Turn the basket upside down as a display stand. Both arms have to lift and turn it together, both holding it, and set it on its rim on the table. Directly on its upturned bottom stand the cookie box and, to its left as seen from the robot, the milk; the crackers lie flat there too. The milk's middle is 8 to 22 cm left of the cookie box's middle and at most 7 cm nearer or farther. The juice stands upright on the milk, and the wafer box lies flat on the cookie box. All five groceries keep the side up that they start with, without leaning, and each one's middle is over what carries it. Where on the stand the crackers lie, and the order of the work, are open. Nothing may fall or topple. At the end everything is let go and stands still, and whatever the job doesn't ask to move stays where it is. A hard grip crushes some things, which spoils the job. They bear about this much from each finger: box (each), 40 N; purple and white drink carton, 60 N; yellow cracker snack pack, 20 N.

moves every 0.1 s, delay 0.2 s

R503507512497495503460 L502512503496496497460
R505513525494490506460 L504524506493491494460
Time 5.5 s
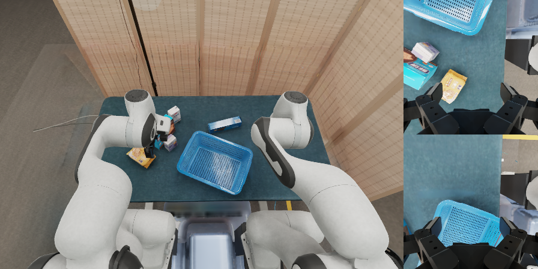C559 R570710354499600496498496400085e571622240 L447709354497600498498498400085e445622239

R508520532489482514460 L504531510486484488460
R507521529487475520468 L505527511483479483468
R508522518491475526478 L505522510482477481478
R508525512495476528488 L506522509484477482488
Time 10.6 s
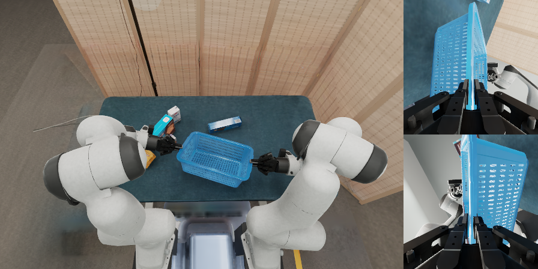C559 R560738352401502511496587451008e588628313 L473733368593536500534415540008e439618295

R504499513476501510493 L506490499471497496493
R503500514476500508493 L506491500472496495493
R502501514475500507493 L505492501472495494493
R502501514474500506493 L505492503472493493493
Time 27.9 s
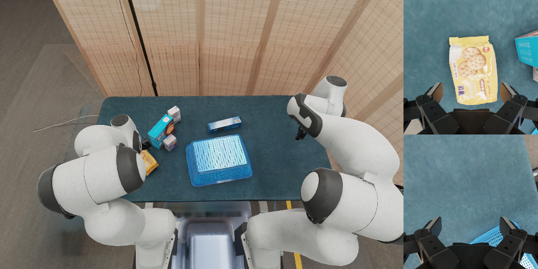C559 R615717382500600500462500407085e580616274 L418760368500600500579500562085e440616287

hold
L503505501500496500500
L506511501500493500500
L506525501500492500500
L503534501500492500500
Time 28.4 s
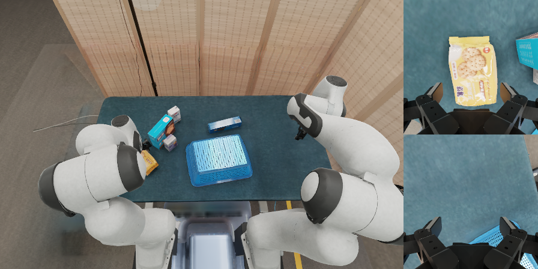C559 R615717382500600500462500407085e580616274 L418761368500600500576500565085e440617290

L500534501500496500500
L500527503
L501517503
L500514501
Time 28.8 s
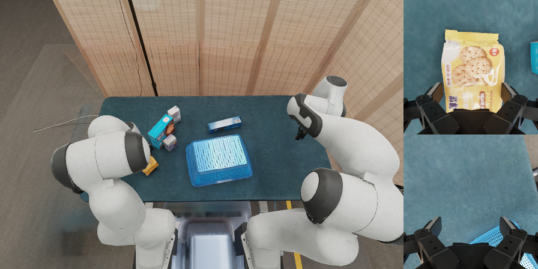C559 R615717382500600500462500407085e580616274 L419774368500600500571500571085e439620302

L500508501500500500487
L500503501500500500487
L500500501500500500490
hold
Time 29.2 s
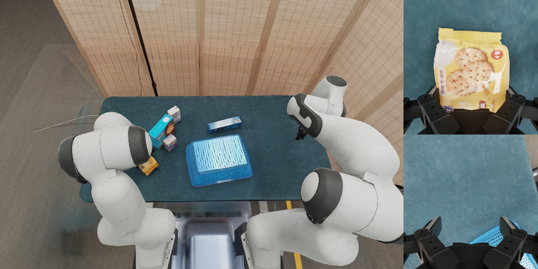C559 R615717382500600500462500407085e580616274 L419779368500600500571500571077e439623308

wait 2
L500484500
L500467500
L500446500
L500439498
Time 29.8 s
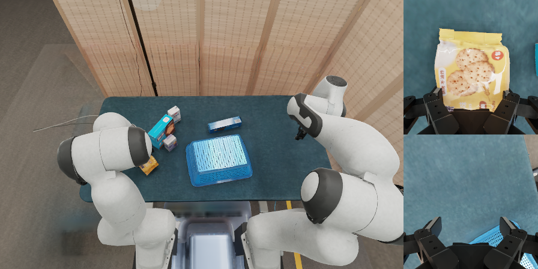C559 R615717382500600500462500407085e580616274 L419775368500600500571500571072e439622304

L502439498
L505440499499502500500
L518450501499509501500
L531459504500515501500
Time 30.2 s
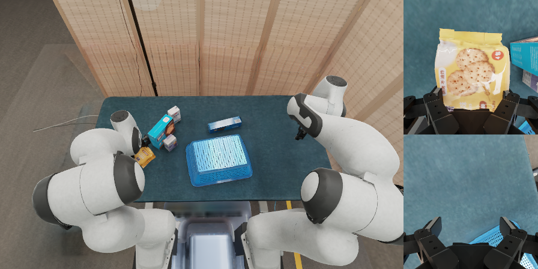C559 R615717382500600500462500407085e580616274 L420750368500600500571499570072e440615279

L542473505500521500500
L542479506500524499500
L541484506499524499500
L543487506500525500500
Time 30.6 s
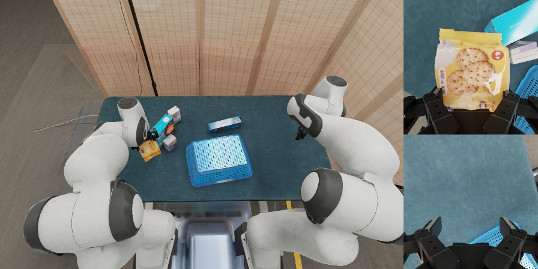C559 R615717382500600500462500407085e580616274 L433734370499600500587500549072e442615266

L545490506500525500500
L545492506500524499500
L544494507499525499500
L544496508499525500500
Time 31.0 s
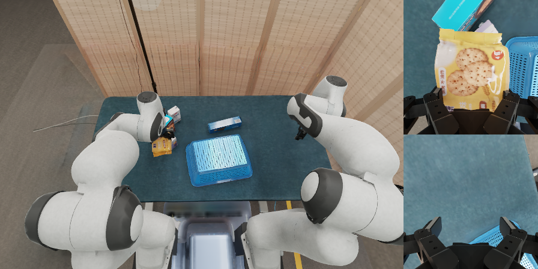C559 R615717382500600500462500407085e580616274 L452729373499600500599501512072e442615266

L545498508500525500500
L545498507500525499500
L545500507500524499500
L545501508499524500500
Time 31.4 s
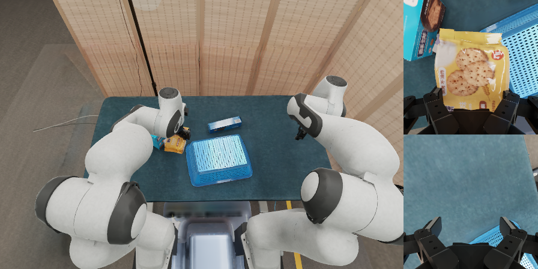C559 R615717382500600500462500407085e580616274 L471728376499600500596501473072e444615272

L546503509500525500500
L545503508500525499500
L544505507500525499500
L544506508499525500500
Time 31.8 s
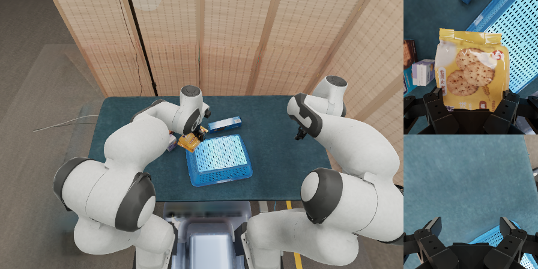C559 R615717382500600500462500407085e580616274 L491729380500600500579501439072e449615280

L545508509499525500500
L544509509500525500500
L543513507500524500500
L544516507500523500500
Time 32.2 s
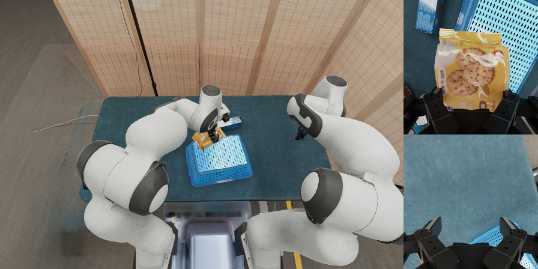C559 R615717382500600500462500407085e580616274 L510732383500600500549500413072e455618290

L539522508500516500500
L533525508500510500500
L517522505500505500500
L507517503
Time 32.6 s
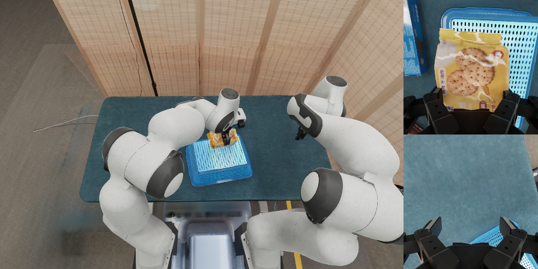C559 R615717382500600500462500407085e580616274 L527740385500600499522499402072e463622301

L499506502
hold
hold
hold
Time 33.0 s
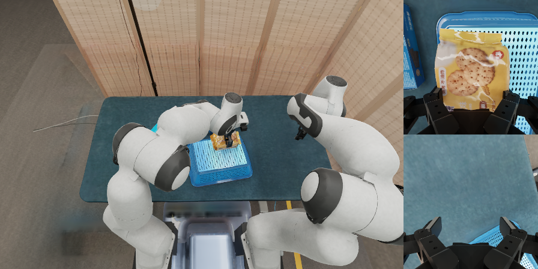C559 R615717382500600500462500407085e580616274 L530747386500600499519499402072e467625306

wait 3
L501505500
L502509500500499500500
L502513500
L502513500501499500500
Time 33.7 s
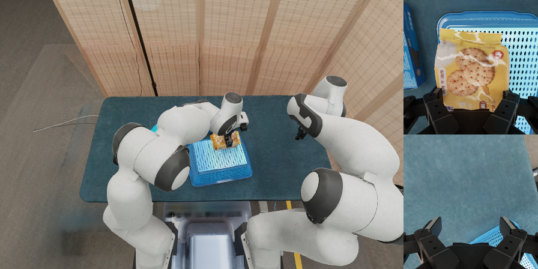C559 R615717382500600500462500407085e580616274 L530747386500600499520499402072e467625306

L501509500
L501506500
L500503501500500500513
L500502501500500500513
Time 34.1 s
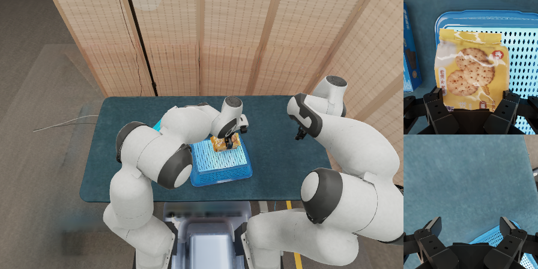C559 R615717382500600500462500407085e580616274 L531751386500600500521500402072e468626307

L501502501500500500510
hold
hold
hold
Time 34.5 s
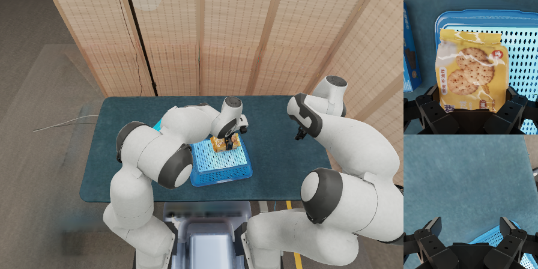C559 R615717382500600500462500407085e580616274 L530752386500600500521500402085e468626308

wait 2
L500482500
L500464500
L486452502499498500500
L474456504499496500500
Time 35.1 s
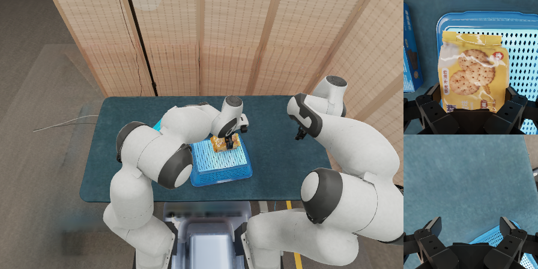C559 R615717382500600500462500407085e580616274 L531748387500600501521501402085e467626306

L456471511499491500500
L448479513499487499500
L443485513499486499500
L443487514500486500500
